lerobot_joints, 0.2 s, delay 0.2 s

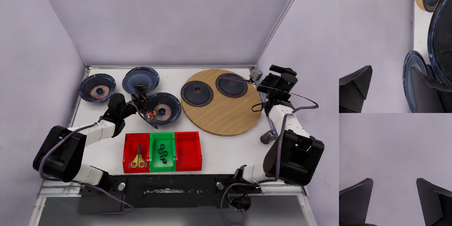R joints -22 84 56 15 1 -88, 425 -514 272, 90 -38 -23, 20 -12 97, 70. L joints -20 87 35 42 30 84, 394 106 197, 63 -76 -14, -24 -1 -97, 60. Camera -112 10 856, 51 -1 -86, -1 -100 0
{"right_j1.pos": -21.5, "right_j2.pos": 83.8, "right_j3.pos": 55.7, "right_j4.pos": 14.7, "right_j5.pos": 1.4, "right_j6.pos": -87.8, "right_grip.pos": 80, "left_j1.pos": -19.6, "left_j2.pos": 86.8, "left_j3.pos": 35.1, "left_j4.pos": 42.2, "left_j5.pos": 30.5, "left_j6.pos": 83.6, "left_grip.pos": 68}

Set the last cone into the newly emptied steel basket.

{"right_j1.pos": -21.5, "right_j2.pos": 83.8, "right_j3.pos": 55.7, "right_j4.pos": 14.7, "right_j5.pos": 1.4, "right_j6.pos": -87.8, "right_grip.pos": 81, "left_j1.pos": -9.7, "left_j2.pos": 93.3, "left_j3.pos": 31.4, "left_j4.pos": 54.3, "left_j5.pos": 39.0, "left_j6.pos": 87.5, "left_grip.pos": 67}
